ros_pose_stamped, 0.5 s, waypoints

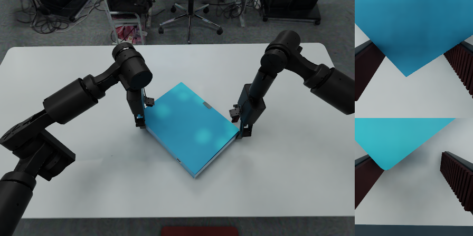R 489 -106 29, -2 2 -100, 100 9 -2, 64. L 532 261 34, 3 3 -100, -99 -10 -4, 64. Camera 135 113 773, 48 1 -88, 0 -100 -1
right_pose: {position: {x: 0.4894, y: -0.1060, z: 0.0286}, orientation: {x: -0.674, y: -0.739, z: 0.002, w: 0.014}}
right_gripper: {position: 0.0639}
left_pose: {position: {x: 0.5322, y: 0.2615, z: 0.0342}, orientation: {x: -0.741, y: 0.671, z: -0.001, w: 0.024}}
left_gripper: {position: 0.0643}

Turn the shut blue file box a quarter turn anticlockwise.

right_pose: {position: {x: 0.5543, y: -0.1790, z: 0.0282}, orientation: {x: -0.536, y: -0.844, z: 0.007, w: 0.007}}
right_gripper: {position: 0.0655}
left_pose: {position: {x: 0.4596, y: 0.1755, z: 0.0347}, orientation: {x: -0.847, y: 0.532, z: 0.002, w: 0.008}}
left_gripper: {position: 0.0646}
